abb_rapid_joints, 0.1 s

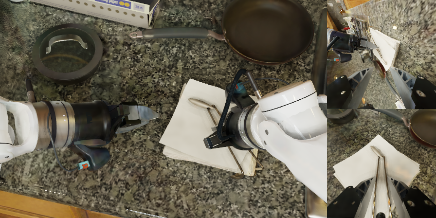R joints 25 -50 -34 -93 122 43 -14, 558 -96 64, 40 27 -88, 56 -83 0, 28. L joints 60 -50 -72 -101 40 -48 -46, 527 51 118, 44 -77 -46, 8 54 -84, 39. Camera 88 -44 920, 50 8 -86, 15 -99 0
T_ROB_R: MoveAbsJ [24.7,-50.4,-33.7,-92.6,121.6,42.8,-13.7], vmax, fine, tool0;
T_ROB_R: g_MoveTo 27.8;
T_ROB_L: MoveAbsJ [60.1,-50.2,-71.8,-100.8,39.6,-47.9,-46.3], vmax, fine, tool0;
T_ROB_L: g_MoveTo 39.0;

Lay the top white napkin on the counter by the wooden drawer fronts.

T_ROB_R: MoveAbsJ [25.5,-40.8,-34.5,-103.7,115.9,33.4,-15.8], vmax, fine, tool0;
T_ROB_R: g_MoveTo 21.6;
T_ROB_L: g_MoveTo 37.7;
